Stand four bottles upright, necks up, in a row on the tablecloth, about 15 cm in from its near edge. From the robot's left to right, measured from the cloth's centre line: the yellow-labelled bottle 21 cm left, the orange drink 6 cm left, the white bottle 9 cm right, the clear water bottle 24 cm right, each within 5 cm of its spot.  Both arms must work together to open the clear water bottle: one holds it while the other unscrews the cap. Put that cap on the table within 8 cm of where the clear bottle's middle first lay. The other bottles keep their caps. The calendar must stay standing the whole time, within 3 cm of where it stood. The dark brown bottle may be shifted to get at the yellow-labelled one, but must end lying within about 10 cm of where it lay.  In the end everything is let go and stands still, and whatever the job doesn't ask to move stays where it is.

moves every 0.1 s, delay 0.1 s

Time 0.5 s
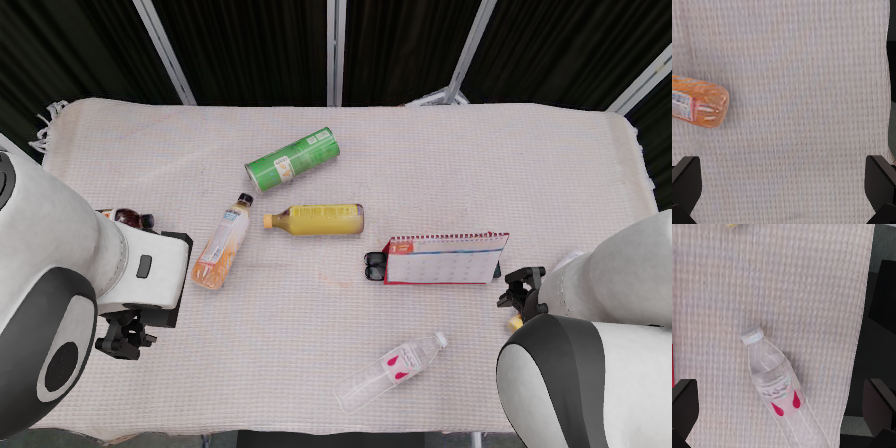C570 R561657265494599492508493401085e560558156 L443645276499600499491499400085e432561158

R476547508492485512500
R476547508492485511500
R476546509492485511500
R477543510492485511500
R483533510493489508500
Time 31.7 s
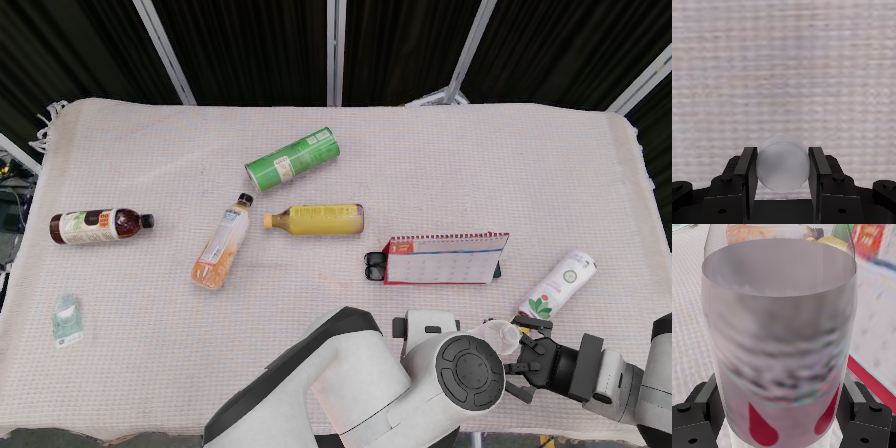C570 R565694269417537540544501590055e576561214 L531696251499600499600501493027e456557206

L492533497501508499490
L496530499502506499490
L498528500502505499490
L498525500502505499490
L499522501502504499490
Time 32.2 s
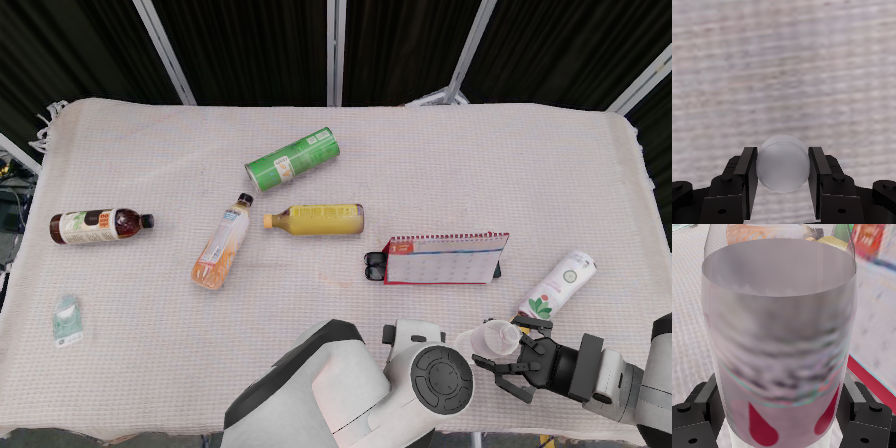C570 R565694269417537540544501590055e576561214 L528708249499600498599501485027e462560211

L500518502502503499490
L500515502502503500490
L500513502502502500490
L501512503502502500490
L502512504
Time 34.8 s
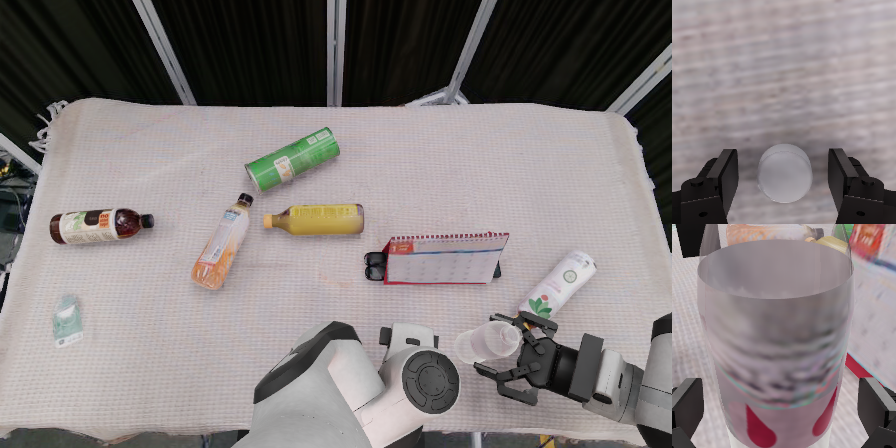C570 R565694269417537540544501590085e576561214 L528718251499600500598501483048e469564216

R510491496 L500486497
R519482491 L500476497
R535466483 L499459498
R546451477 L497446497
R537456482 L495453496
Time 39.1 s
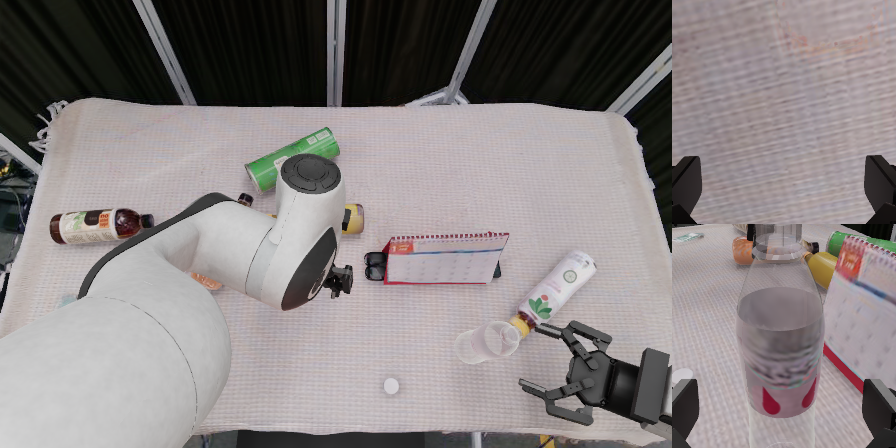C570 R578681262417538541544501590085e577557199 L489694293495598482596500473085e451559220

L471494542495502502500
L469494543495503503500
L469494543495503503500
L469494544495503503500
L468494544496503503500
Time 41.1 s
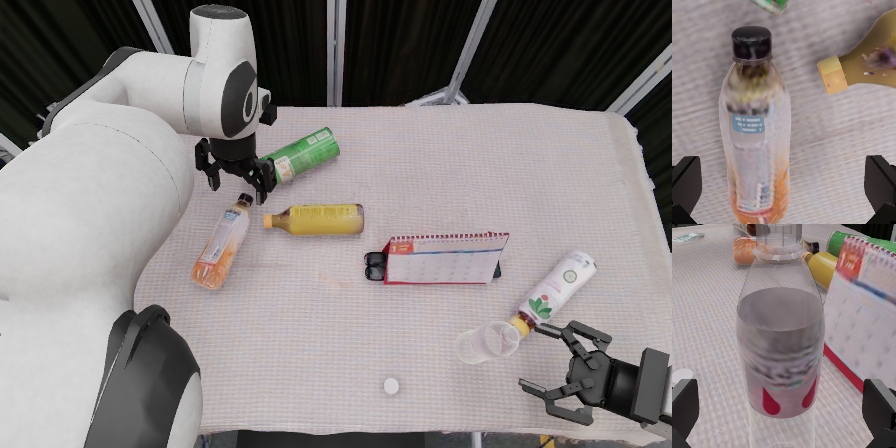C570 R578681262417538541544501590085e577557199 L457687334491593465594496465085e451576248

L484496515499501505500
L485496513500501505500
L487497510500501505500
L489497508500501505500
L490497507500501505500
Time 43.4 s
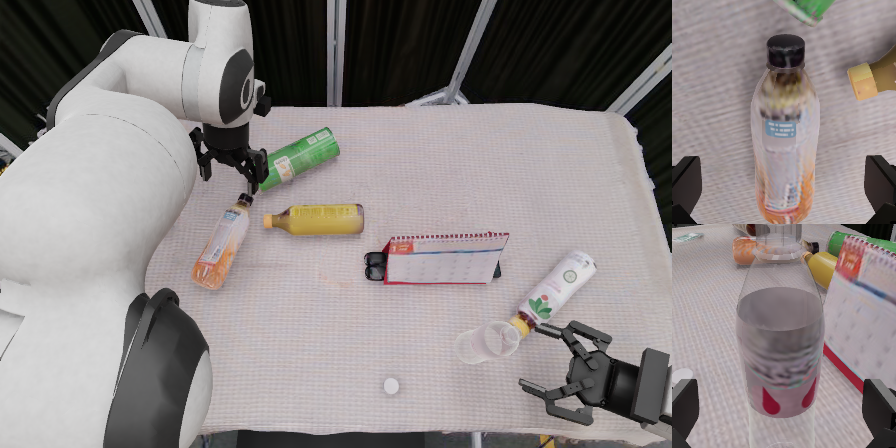C570 R578681262417538541544501590085e577557199 L452687337487592464594500465085e452579251

L492538474501501500500
L493536475
L493537474
L493537474503502499500
L494532478503502499500
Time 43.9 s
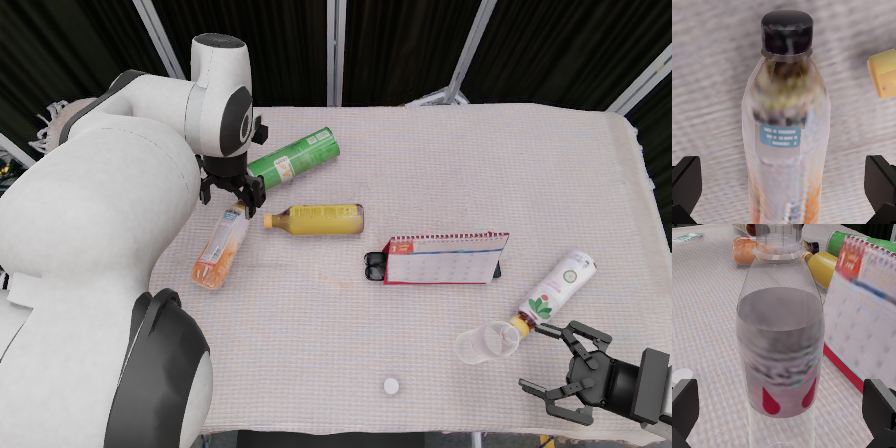C570 R578681262417538541544501590085e577557199 L450699330486592462594500465085e452579251

L494531478503502499500
L495530480503502499500
L496527483503502499500
L497524485502502499500
L498519488502502498500
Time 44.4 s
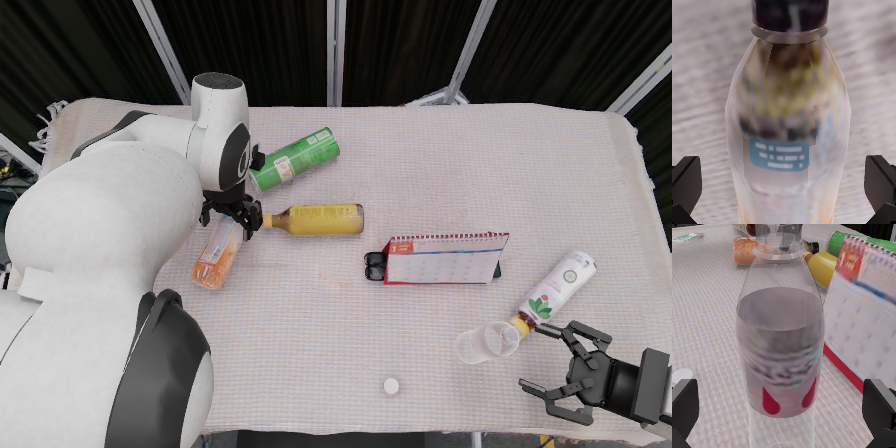C570 R578681262417538541544501590085e577557199 L447710323485592463594501465085e452579251

L499516492502502498500
L500512495502502498500
L501509497502502498500
L501507498502502498460
L501506499503502498460
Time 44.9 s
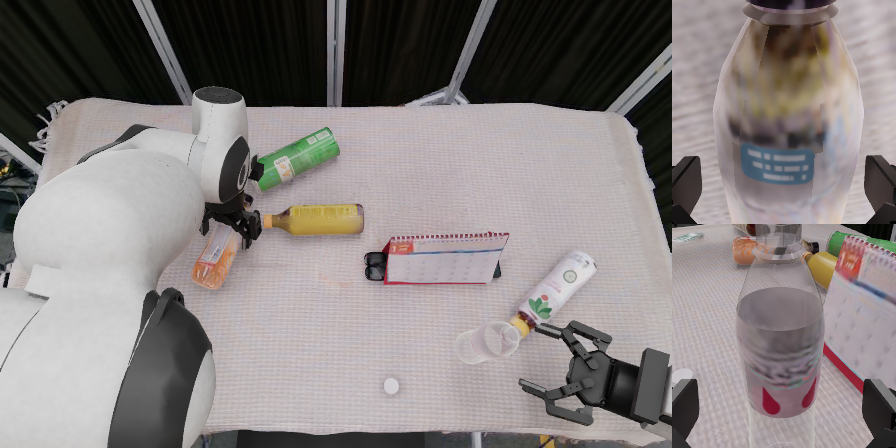C570 R578681262417538541544501590085e577557199 L446714321485592463594501465083e452580251

L502506499503502498460
L502505498502502498460
L501502498501501498460
L501502498501501499460
L501494498500500499460
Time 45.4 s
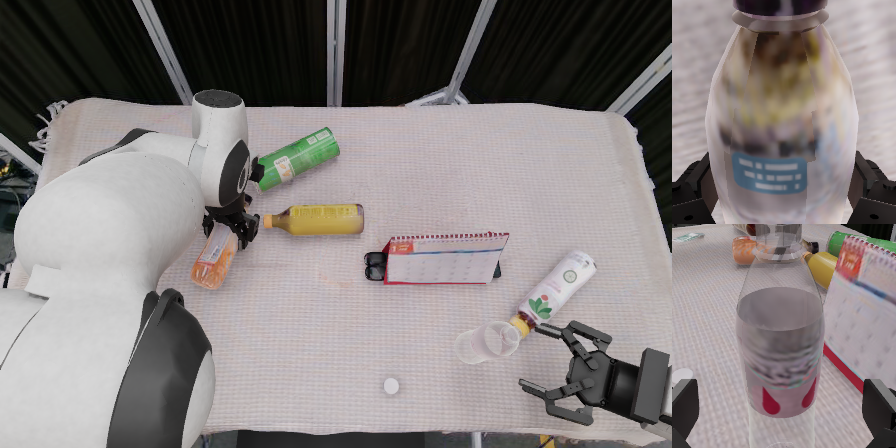C570 R578681262417538541544501590085e577557199 L446715321485592465593501464063e452580251

L501486498500500499460
L501473499
L501460500
L501461500
L501465498
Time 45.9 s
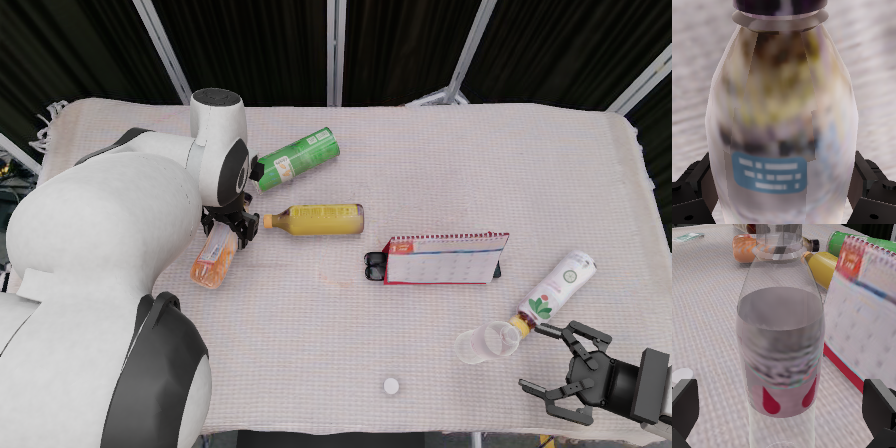C570 R578681262417538541544501590085e577557199 L446712322486593466593500463062e452578250

L499473496
L498480495
L498484495
L498484496
L498485497
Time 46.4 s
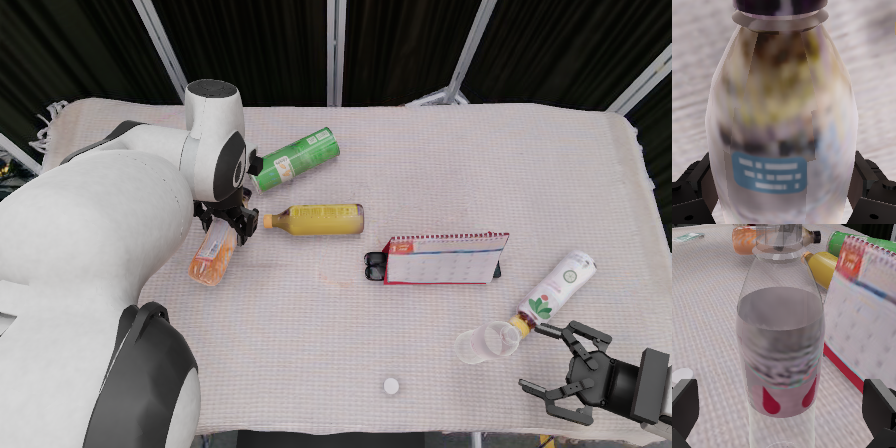C570 R578681262417538541544501590085e577557199 L447708321487593466593500463062e451576248

L499488500
L499492501
L499497501
L499501501
L500503501
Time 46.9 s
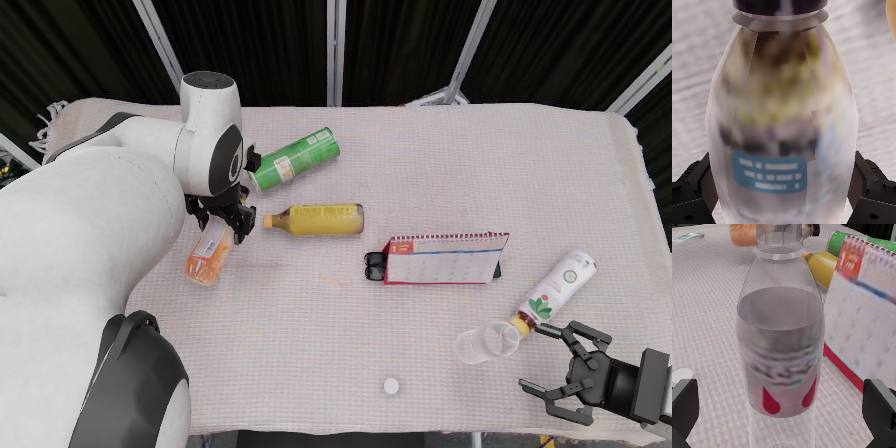C570 R578681262417538541544501590085e577557199 L446704321487593465593500463062e450574246

L500504501
L500504501
L500504501
L500503502
L500503502
L500502502
L500501503
L500500503
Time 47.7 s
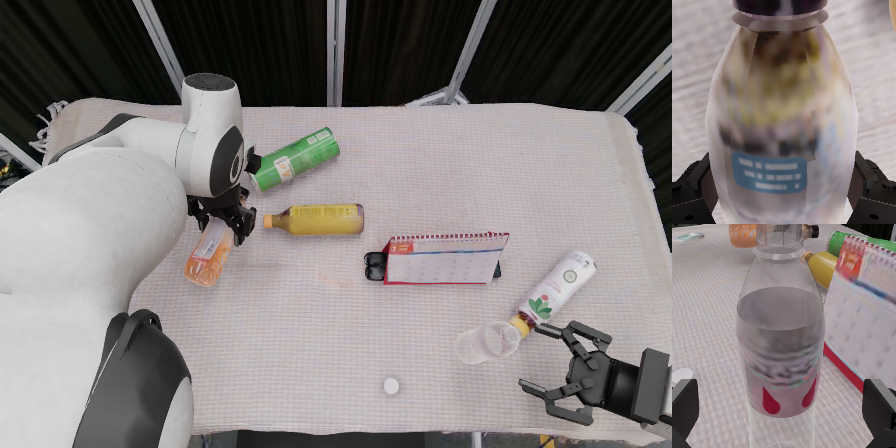C570 R578681262417538541544501590085e577557199 L446704320486592464593500464062e450574246

L500500503
L500500503
L500500502
hold
hold
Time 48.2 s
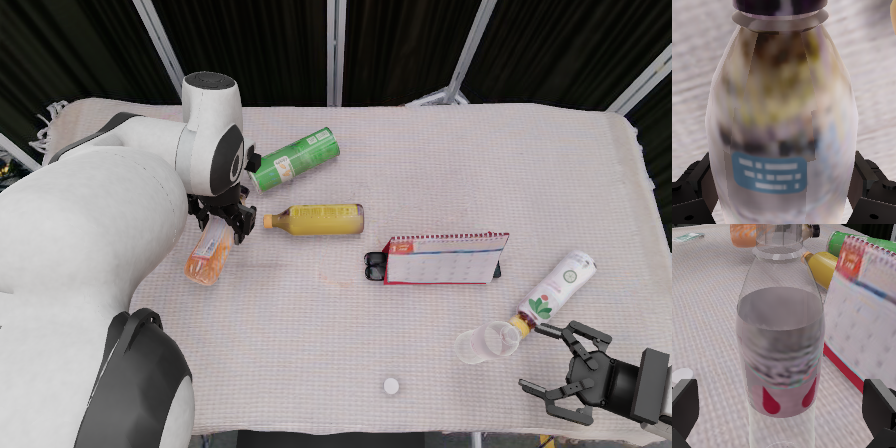C570 R578681262417538541544501590085e577557199 L446704321486592465593500464062e450574246

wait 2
L504495497502502497490
L508489493504505494490
L515486486507509488490
L522482477510513482490
L527481467512515478490
L529480461512515475490
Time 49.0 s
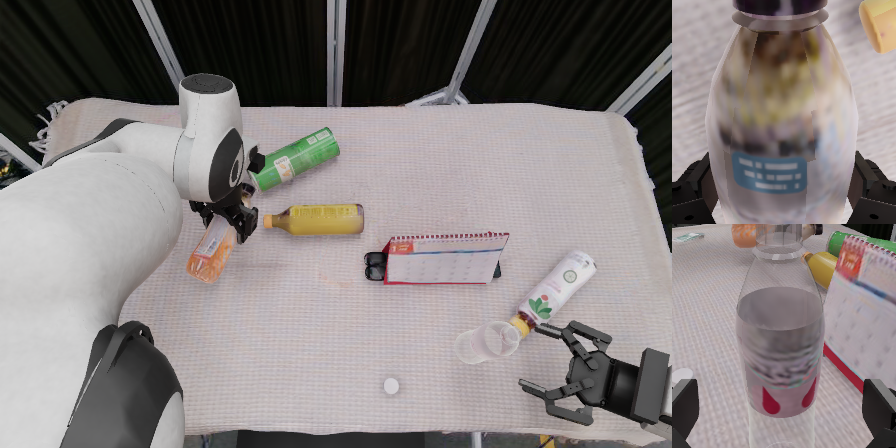C570 R578681262417538541544501590085e577557199 L449703321490595471590496456062e449572243

L528479459513515474490
L527479459513515475490
L526479461514515475490
L526479462515516476490
L525480463515516476490
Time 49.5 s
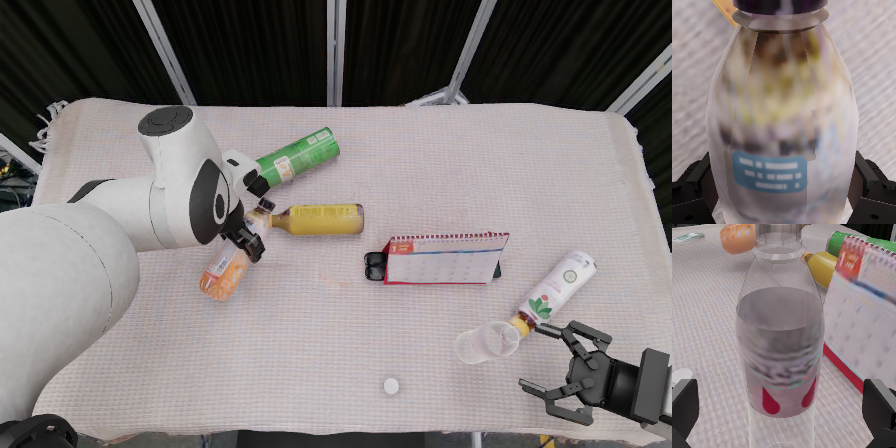C570 R578681262417538541544501590085e577557199 L460698311514597482575478438062e444562230

L524480463515515477490
L523480464516515478490
L522480466516515478490
L522480466516514478490
L522480467516514478490
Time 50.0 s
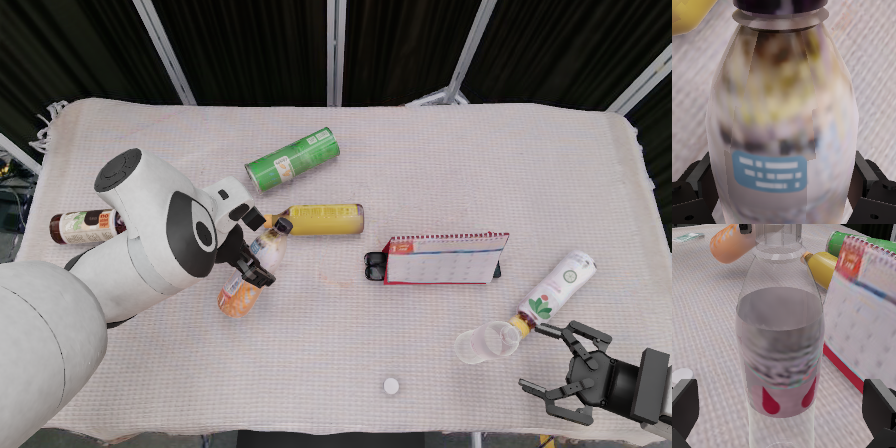C570 R578681262417538541544501590085e577557199 L469693300539591490553469421062e440557219

L522479467516514478490
L523479466515514478490
L523478466515514478490
L523478467515514478490
L522477468515514477490
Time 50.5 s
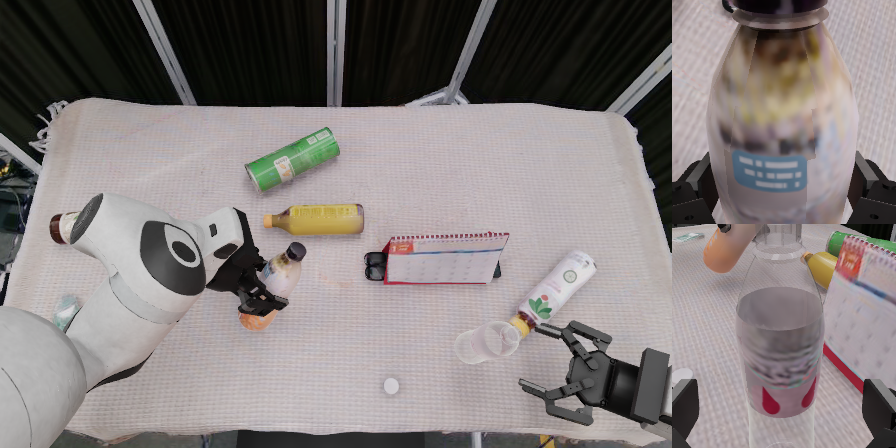C570 R578681262417538541544501590085e577557199 L478689290560579493529470409062e438555212

L522477469515513477490
L521478469515513477490
L522479470516512476490
L522482469516512476490
L523484470515512476490
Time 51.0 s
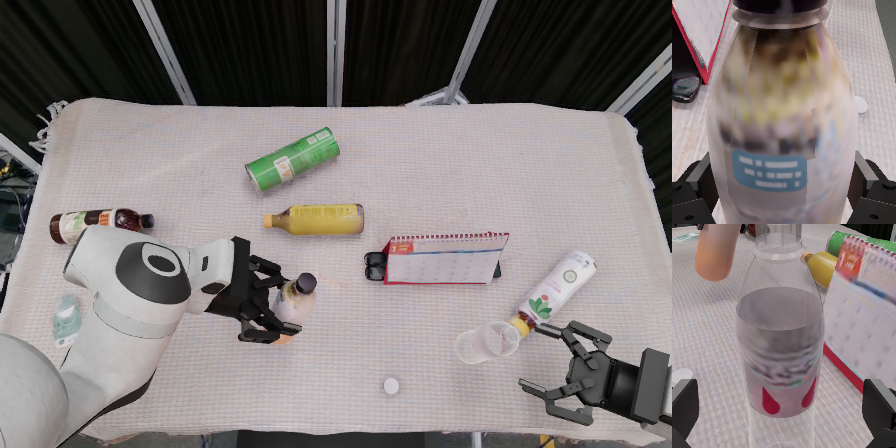C570 R578681262417538541544501590085e577557199 L487684279578562489502479402062e436555209

L523490470515512477490
L524496472514512477490
L517509480511508482490
L511517488507503487490
L506521495505500491490
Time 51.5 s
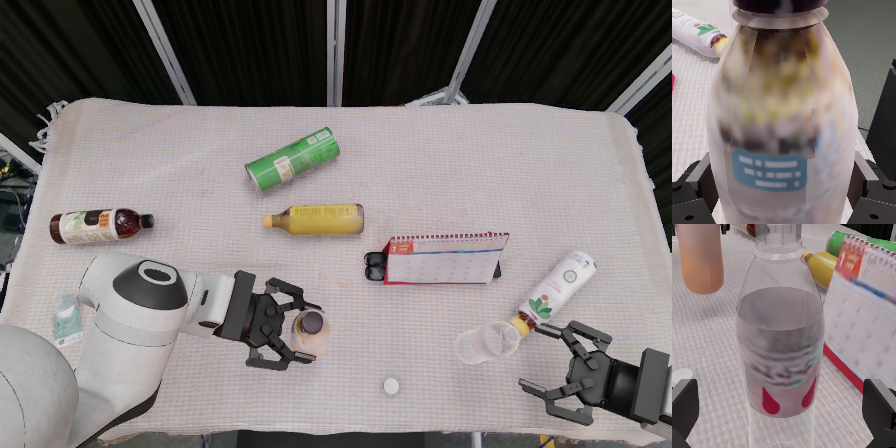C570 R578681262417538541544501590085e577557199 L495682269588543481481495402062e437556214

L504516499504499493490
L503512503503498494490
L503509505502498495490
L503507505502497496490
L503506505502497496490
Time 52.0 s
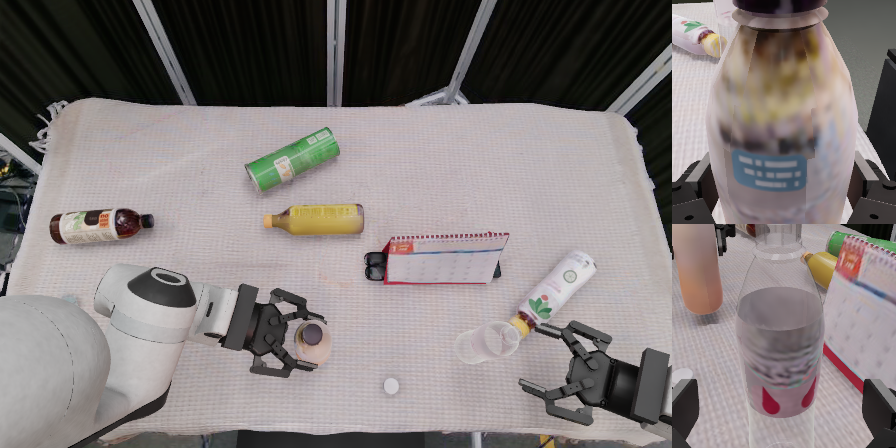C570 R578681262417538541544501590085e577557199 L496690267589540479478497402062e440559223

L503506504502497496490
L503506503502497496490
L503505503502497496490
L504503503502497496490
L504500503502497496490
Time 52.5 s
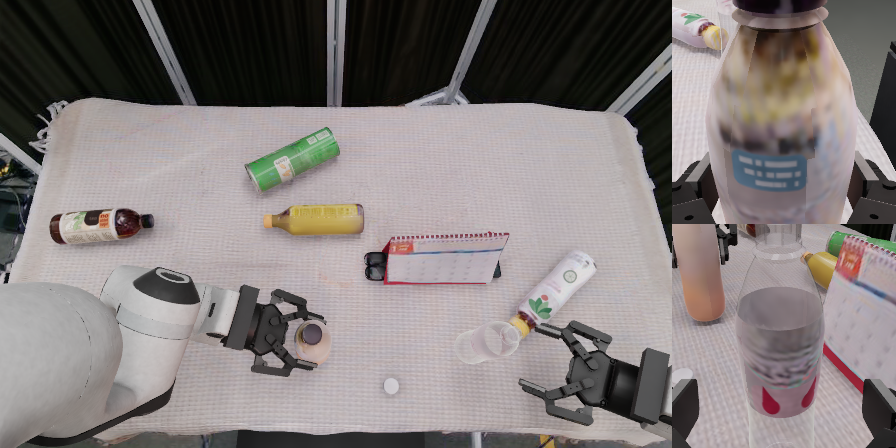C570 R578681262417538541544501590085e577557199 L495693267589540480479498402062e441560226

L504497503502497496490
L504496502502497496490
L503496502502497496490
L503497500501498497490
L501498499
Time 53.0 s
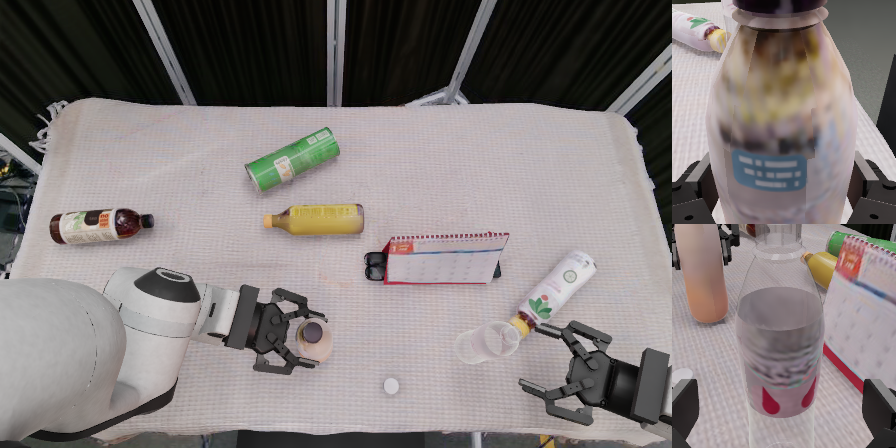C570 R578681262417538541544501590085e577557199 L496693268590539481480499402062e441561228

L500499498
L500499498
L500499497
L500500497
L500499498
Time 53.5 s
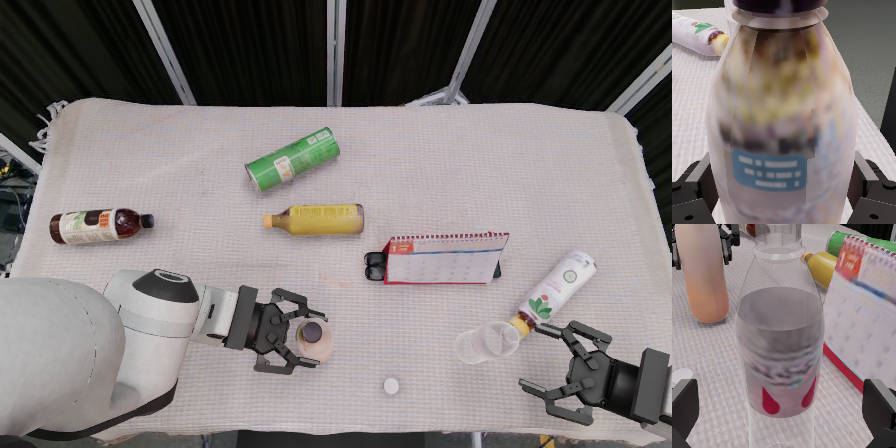C570 R578681262417538541544501590085e577557199 L496693268591537482481500402062e441561228

hold
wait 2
L500501500
L500503500
L500503500500500500522
L500504500500500500522
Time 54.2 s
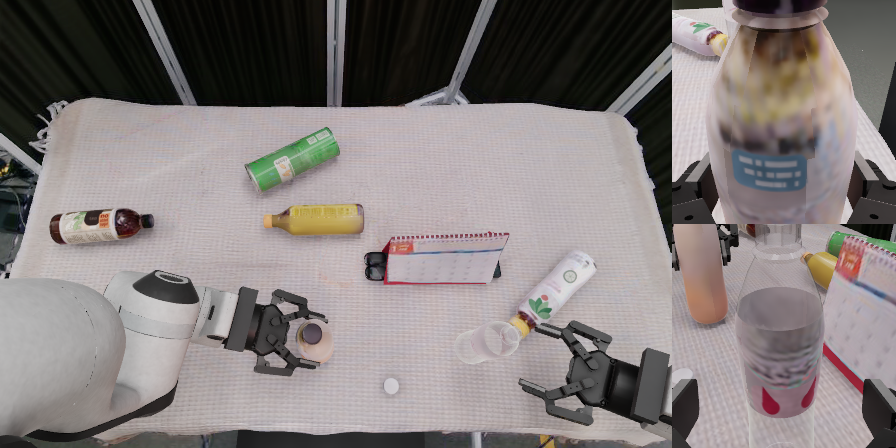C570 R578681262417538541544501590085e577557199 L496693268591537482481500402062e441561228

L500504500500500500522
L499505500500500501516
L498506500500500502508
L498507500
L487498502
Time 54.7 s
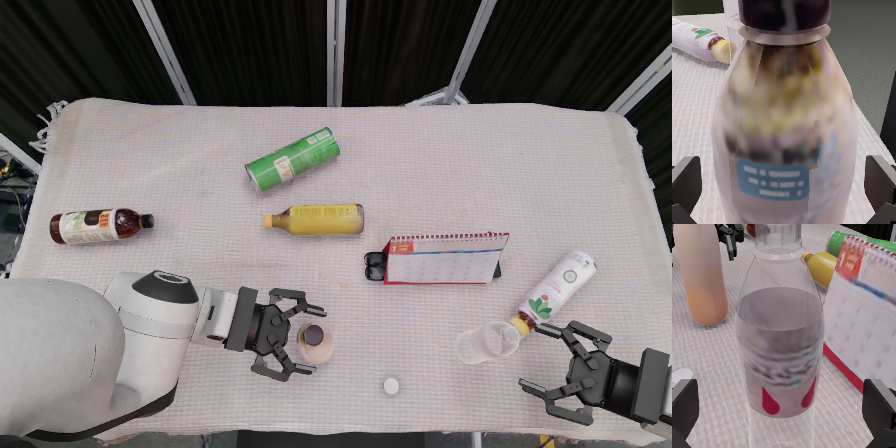C570 R578681262417538541544501590085e577557199 L497692268592536482481500402085e440561227

L477488503
L460473506
L447458506
L457463504
L472473501
L489486495498501502500
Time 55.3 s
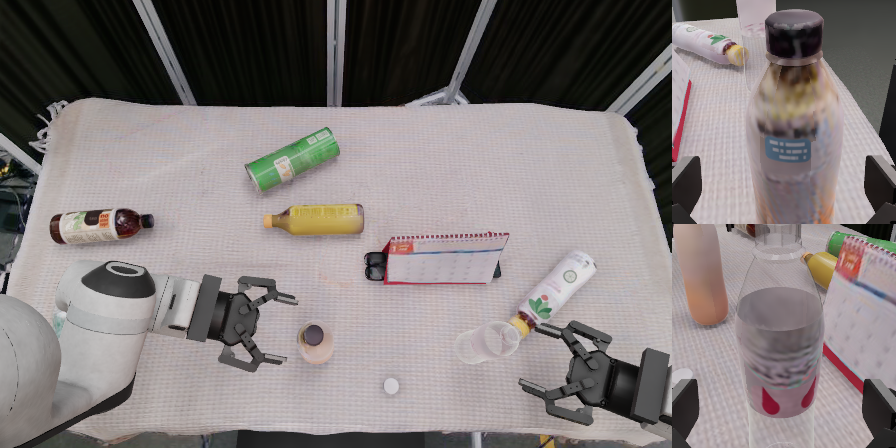C570 R578681262417538541544501590085e577557199 L484684272592536485483502402085e435558221

L498496491497503502500
L499500489496503502500
L499501490496503502500
L499501493497502502500
L500499497
